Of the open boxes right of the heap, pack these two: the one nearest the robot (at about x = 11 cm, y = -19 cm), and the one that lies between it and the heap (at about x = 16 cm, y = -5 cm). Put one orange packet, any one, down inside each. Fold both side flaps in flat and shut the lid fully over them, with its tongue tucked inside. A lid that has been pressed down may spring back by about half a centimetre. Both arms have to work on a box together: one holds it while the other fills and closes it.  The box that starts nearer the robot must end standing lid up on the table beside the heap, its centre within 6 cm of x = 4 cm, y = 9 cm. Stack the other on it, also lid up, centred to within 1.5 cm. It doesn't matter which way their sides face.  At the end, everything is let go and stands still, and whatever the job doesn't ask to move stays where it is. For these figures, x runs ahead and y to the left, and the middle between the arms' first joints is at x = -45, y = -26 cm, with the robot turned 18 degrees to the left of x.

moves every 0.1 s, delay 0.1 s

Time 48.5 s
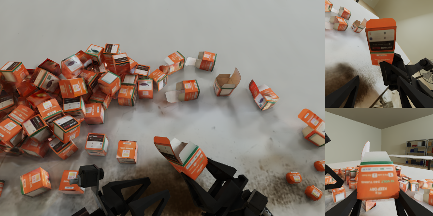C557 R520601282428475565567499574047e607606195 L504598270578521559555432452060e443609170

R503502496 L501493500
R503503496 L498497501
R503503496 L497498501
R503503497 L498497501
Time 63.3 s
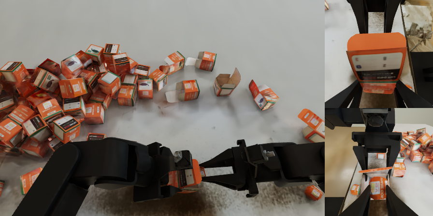C557 R524607279404526497496498600022e616581225 L515615278570571502503501400047e438583218

R492514496
R496511496
R497509495
R497507494
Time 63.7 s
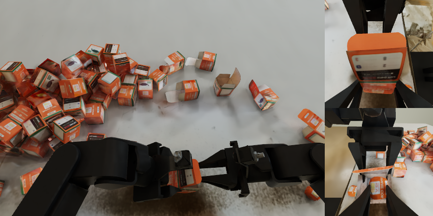C557 R522609279404526497496498600022e613582226 L515615278570572502503501400047e438583218

R497507495
R498507494
R497507494
R498506495
R498502498
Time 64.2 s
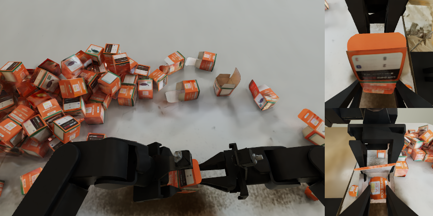C557 R521611278404526496496499600022e613582225 L515615278570572502503501400047e438583218

hold
hold
hold
R500501500500500500514
R500500500500500500509
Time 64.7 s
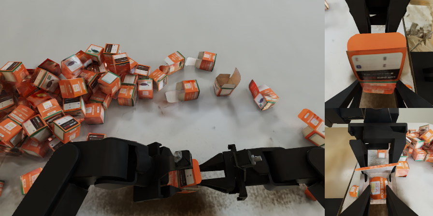C557 R521611278403526496496500600024e613583225 L515615278570572502503501400047e438583218

hold
hold
hold
hold
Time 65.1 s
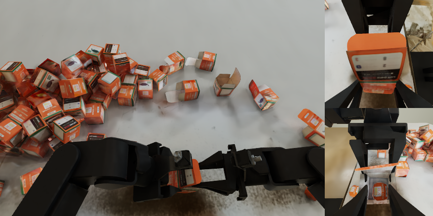C557 R521611278403526496496500600032e613583225 L515616278570572502503501400047e438583218

R509492500
R518485500
R520484501
R519486503
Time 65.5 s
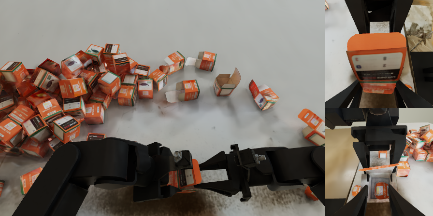C557 R523610277404526495496502600032e614582225 L515615278570572502503501400047e438583218

R509487502
R503489502
R503490502
R503491503
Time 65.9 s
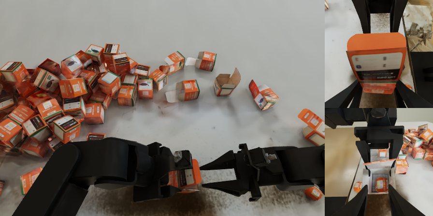C557 R526609277404527495496502600032e617581224 L515615278570572502503501400047e438583218

R503491503
R503492503
R503493503
R502495503
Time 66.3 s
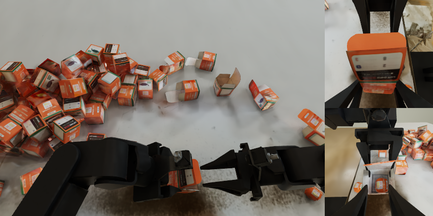C557 R527608277404526496496501600032e617581224 L515615278570572502503501400047e438583218

R501495502
R500497502
hold
hold
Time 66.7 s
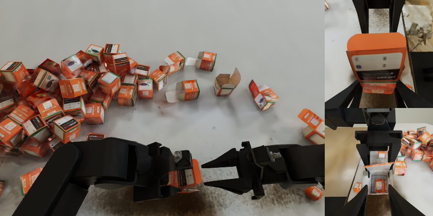C557 R527606277404526496496500600032e618581224 L515615278570572502503501400047e438583218

hold
hold
R500500500500500500540
R500500500500500500540
R500500500500500500540
